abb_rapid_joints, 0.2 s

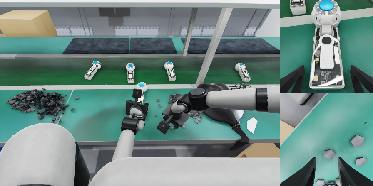R joints -52 41 -82 -99 -31 10 -61, 417 -100 27, -1 -1 -100, 68 73 -2, 33. L joints 23 0 -15 -110 -12 28 0, 558 64 22, 87 -15 -47, -17 -99 -1, 69. Torso joints 601. Base. Camera 61 60 615, 70 0 -72, 0 -100 1
T_ROB_R: MoveAbsJ [-51.7,40.7,-82.5,-98.7,-31.3,10.0,-60.7], vmax, fine, tool0;
T_ROB_R: g_MoveTo 33.0;
T_ROB_L: MoveAbsJ [22.6,-0.1,-15.0,-109.6,-11.5,28.2,0.0], vmax, fine, tool0;
T_ROB_L: g_MoveTo 68.9;
Set_torso [601.1];
Set_base [0.0,0.0,0.0];

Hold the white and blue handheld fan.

T_ROB_R: MoveAbsJ [-51.2,40.1,-82.4,-97.6,-31.8,9.8,-60.2], vmax, fine, tool0;
T_ROB_R: g_MoveTo 33.5;
T_ROB_L: MoveAbsJ [22.6,-0.2,-14.8,-109.2,-11.6,27.8,0.0], vmax, fine, tool0;
T_ROB_L: g_MoveTo 69.9;
Set_base [-0.2,0.0,0.0];
